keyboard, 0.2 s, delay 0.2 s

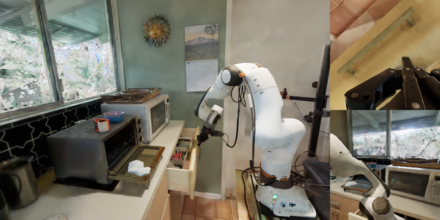R 241 582 1211, -42 90 9, -76 -29 -58, 0. Camera 757, -1 23 97, 100 5 0

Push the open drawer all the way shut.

> a26 w6
